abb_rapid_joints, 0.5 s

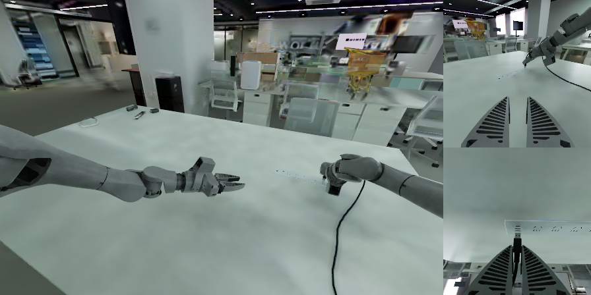R joints -4 -58 -57 -76 -87 20 39, 748 -499 51, 72 -31 -62, 40 92 0, 16. L joints -39 43 136 -87 -83 -28 -17, 604 -49 118, 38 -86 -34, -92 -40 0, 35. Base. Camera 42 25 606, 87 0 -50, 0 -100 1
T_ROB_R: MoveAbsJ [-4.0,-58.2,-57.3,-76.0,-86.6,19.8,38.5], vmax, fine, tool0;
T_ROB_R: g_MoveTo 15.6;
T_ROB_L: MoveAbsJ [-39.4,42.7,136.2,-87.4,-83.5,-28.0,-16.9], vmax, fine, tool0;
T_ROB_L: g_MoveTo 35.0;
Set_base [0.0,0.0,0.0];

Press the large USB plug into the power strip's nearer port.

T_ROB_R: MoveAbsJ [-3.2,-56.9,-57.5,-73.4,-87.0,20.0,37.2], vmax, fine, tool0;
T_ROB_R: g_MoveTo 0.0;
T_ROB_L: g_MoveTo 36.2;
Set_base [-0.1,0.0,0.0];
